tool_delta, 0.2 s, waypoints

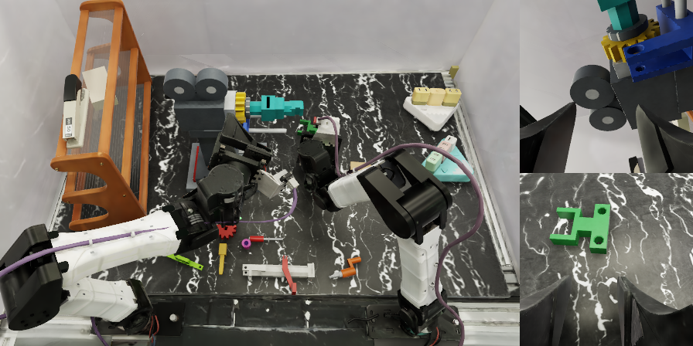R 127 881 616, 15 30 94, 99 4 -17, 45. L -83 626 484, 19 7 98, -34 94 0, 58. Camera 921, -3 85 52, 100 4 0

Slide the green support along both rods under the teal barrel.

R501496504492506498501 L500499500500500499501
